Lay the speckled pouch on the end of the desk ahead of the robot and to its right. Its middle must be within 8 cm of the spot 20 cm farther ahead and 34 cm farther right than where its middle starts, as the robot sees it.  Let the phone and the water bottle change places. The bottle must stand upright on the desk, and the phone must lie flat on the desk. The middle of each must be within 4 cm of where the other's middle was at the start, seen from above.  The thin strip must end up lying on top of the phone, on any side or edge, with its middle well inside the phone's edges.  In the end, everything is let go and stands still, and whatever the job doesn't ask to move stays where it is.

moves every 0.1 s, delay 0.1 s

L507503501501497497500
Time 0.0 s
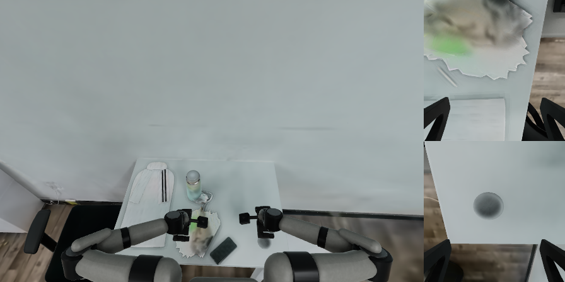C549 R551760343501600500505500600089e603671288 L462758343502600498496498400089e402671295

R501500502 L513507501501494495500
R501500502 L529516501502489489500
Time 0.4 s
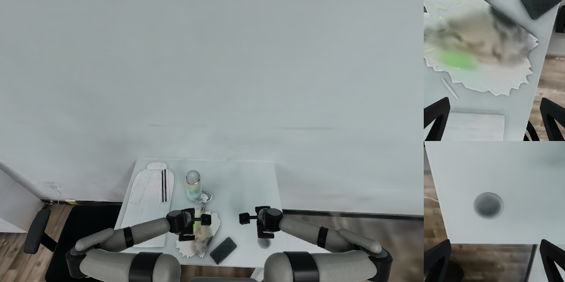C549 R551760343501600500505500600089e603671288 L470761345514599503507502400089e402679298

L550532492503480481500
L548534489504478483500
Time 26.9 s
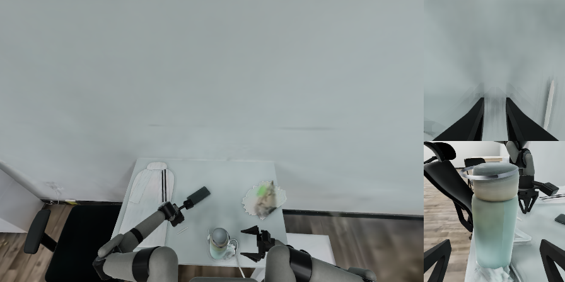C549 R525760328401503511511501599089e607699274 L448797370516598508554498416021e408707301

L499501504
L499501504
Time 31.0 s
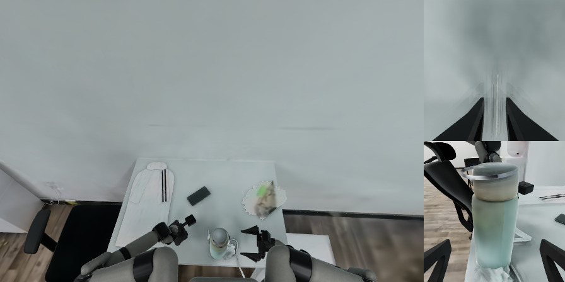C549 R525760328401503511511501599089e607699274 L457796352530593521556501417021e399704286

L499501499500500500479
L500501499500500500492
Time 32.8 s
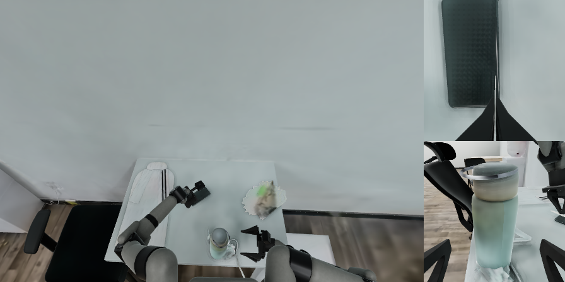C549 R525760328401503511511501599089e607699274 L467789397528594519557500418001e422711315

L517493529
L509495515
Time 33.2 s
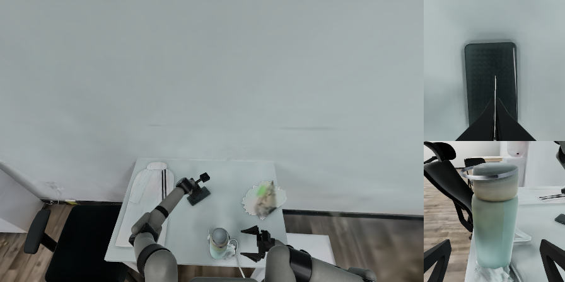C549 R525760328401503511511501599089e607699274 L473788406530593520555500417001e431711322

L501498502
L501498502
L500498502
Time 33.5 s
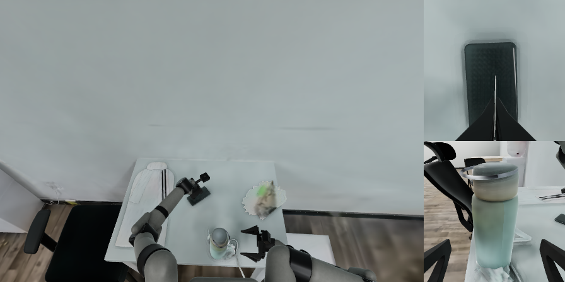C549 R525760328401503511511501599089e607699274 L473788406530593520555500417001e431711322

L499498502
L499498501
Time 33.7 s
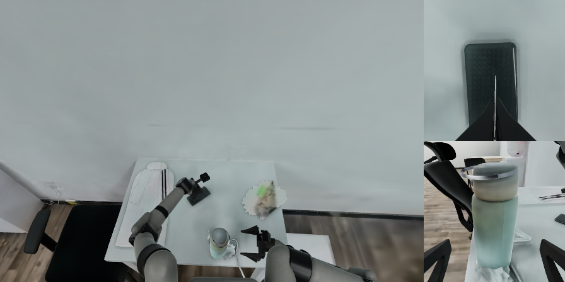C549 R525760328401503511511501599089e607699274 L473788406530593520555500417001e431711322

hold
hold
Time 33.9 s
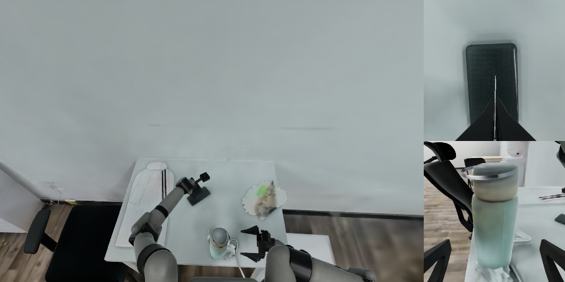C549 R525760328401503511511501599089e607699274 L473787406530593520555500417001e431710322

hold
L500506501499500501500
L499512501
L499513500
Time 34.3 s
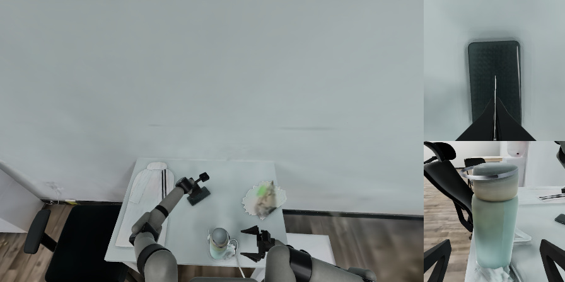C549 R525760328401503511511501599089e607699274 L472789407528594519555501417001e432710322

L503511500
L502511499
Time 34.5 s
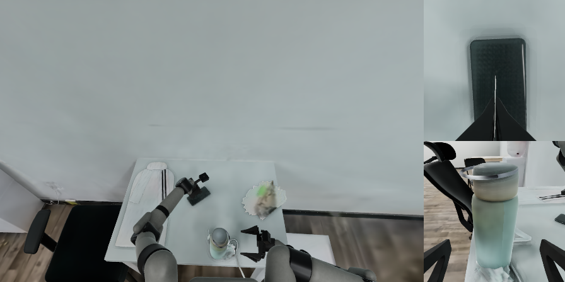C549 R525760328401503511511501599089e607699274 L472790407528594520555501417001e433711322

L501511498
L502506498
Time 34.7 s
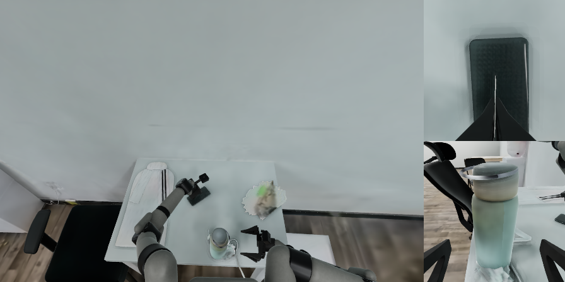C549 R525760328401503511511501599089e607699274 L472792407528594520555501417001e433712322

L502503498
L502501499
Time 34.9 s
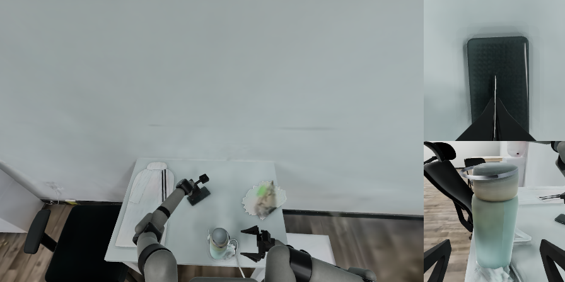C549 R525760328401503511511501599089e607699274 L472793407528594519555500417001e434712322

L501502499
L501502499
L502501499
L501501499
hold
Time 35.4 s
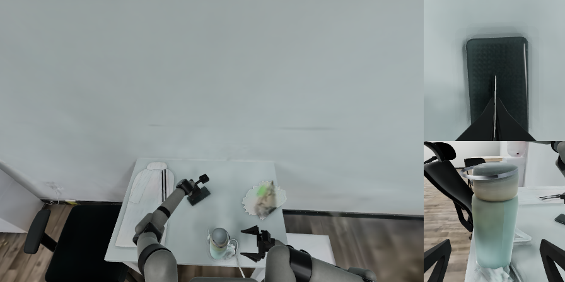C549 R525760328401503511511501599089e607699274 L472793407528594519555500417001e434712322

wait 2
L500500500500500500522
L500500499500501500522
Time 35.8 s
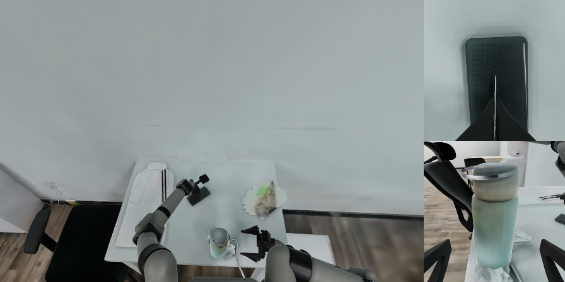C549 R525760328401503511511501599089e607699274 L472793407528594519555500417003e434712322

L500492500500500500516
L500483500
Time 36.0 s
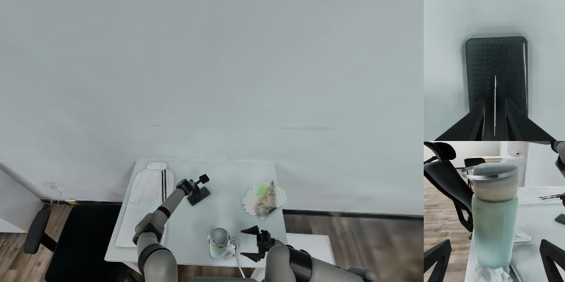C549 R525760328401503511511501599089e607699274 L472793407529594519555500416020e434712322

L497474495
L491469492
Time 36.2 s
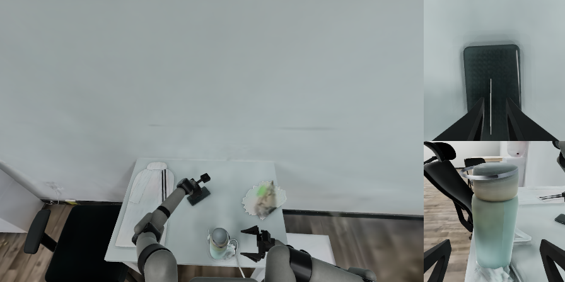C549 R525760328401503511511501599089e607699274 L474789406530593519555500416021e432711322

L486464484
L482461476
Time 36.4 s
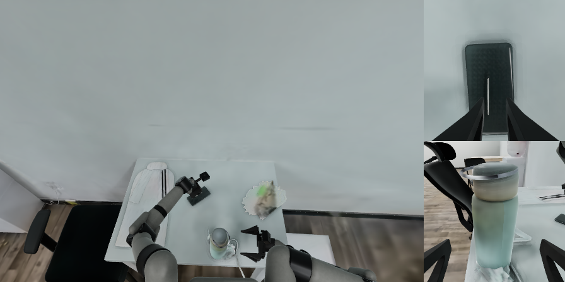C549 R525760328401503511511501599089e607699274 L473782404530593519554499416021e428708320

L482469479
L482479486
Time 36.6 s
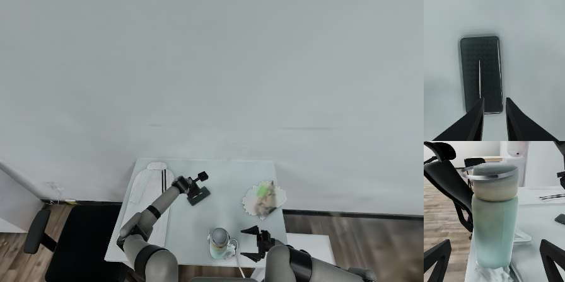C549 R525760328401503511511501599089e607699274 L471775399531593519554499416021e422705318

L489491493
L495497498
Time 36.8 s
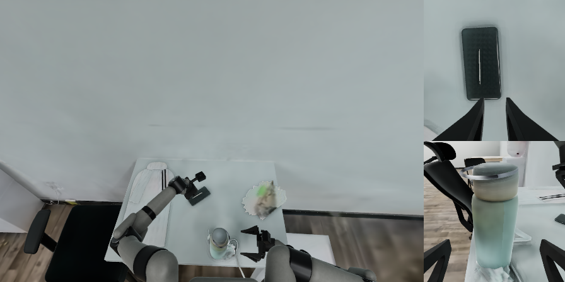C549 R525760328401503511511501599089e607699274 L469771397530594519554499416021e418703316

L497499500
L497499500
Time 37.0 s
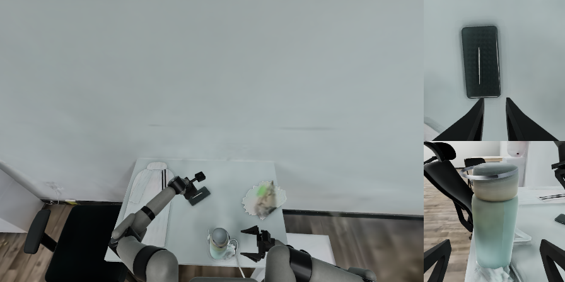C549 R525760328401503511511501599089e607699274 L468771397530594519554500416021e418703316

L497499500
L497499500
L498500500
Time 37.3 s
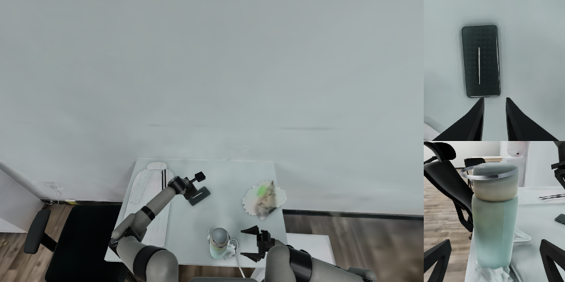C549 R525760328401503511511501599089e607699274 L468771397530594519554500416021e418703316

hold
hold
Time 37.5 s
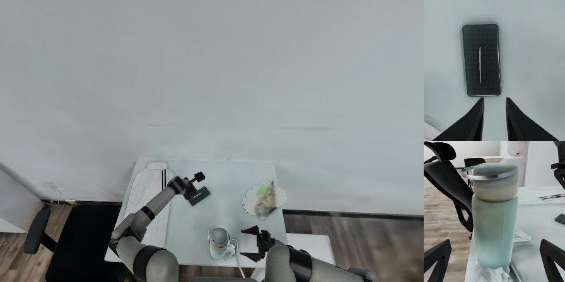C549 R525760328401503511511501599089e607699274 L468771397529594519554500416021e418703315

hold
hold
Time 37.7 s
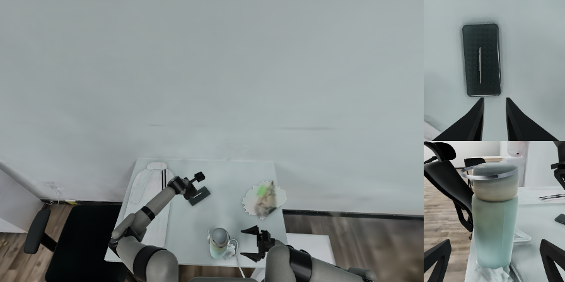C549 R525760328401503511511501599089e607699274 L468771397529594519555500416021e418703315

hold
hold
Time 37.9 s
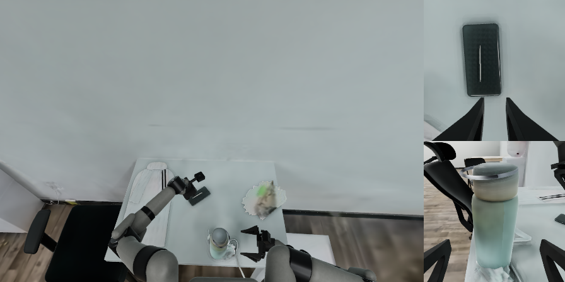C549 R525760328401503511511501599089e607699274 L468771397529594519555500416021e418703315

hold
hold
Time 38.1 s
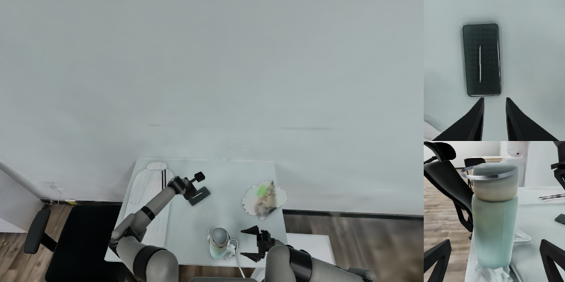C549 R525760328401503511511501599089e607699274 L468771397529594519555500416021e418703315

hold
hold
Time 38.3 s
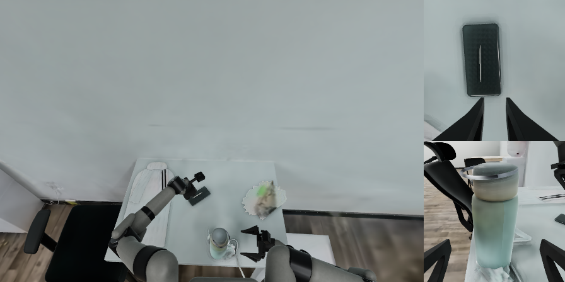C549 R525760328401503511511501599089e607699274 L468771397529594519555500416021e418703315

hold
hold
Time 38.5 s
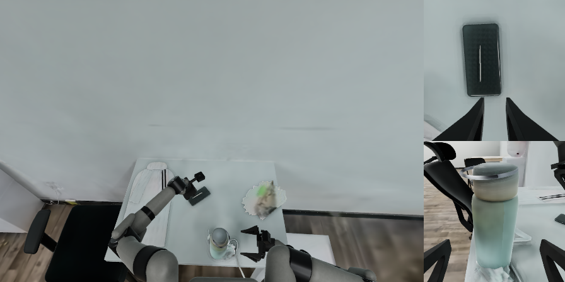C549 R525760328401503511511501599089e607699274 L468771397529594519555500416021e418703315

hold
hold
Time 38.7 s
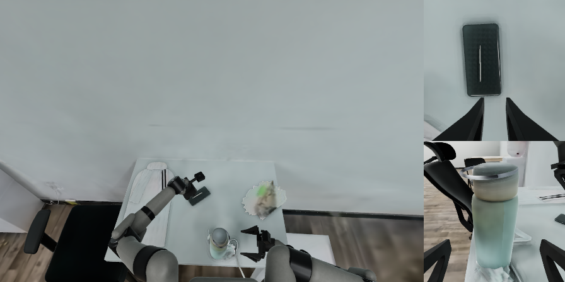C549 R525760328401503511511501599089e607699274 L468771397529594519555500416021e418703315

done
